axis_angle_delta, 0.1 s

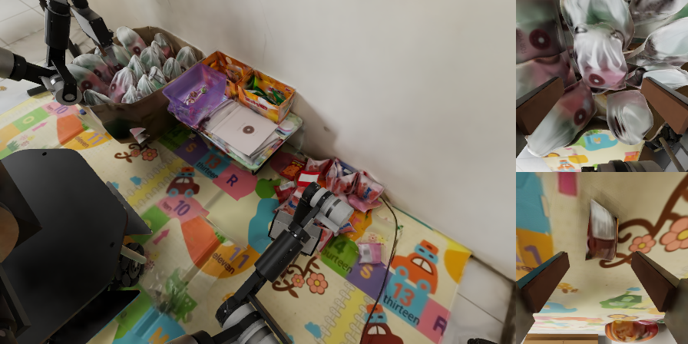R 440 -489 75, -35 -12 -93, 32 -95 0, 58. L 481 470 312, -4 -1 -100, 0 -100 1, 74. Camera 249 -546 916, 37 35 -86, 69 -72 0

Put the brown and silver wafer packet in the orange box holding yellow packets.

right position: -1.4 -0.4 -3.3; rotation: 0.55 -0.53 0.64 0.6; gripper: 5.9
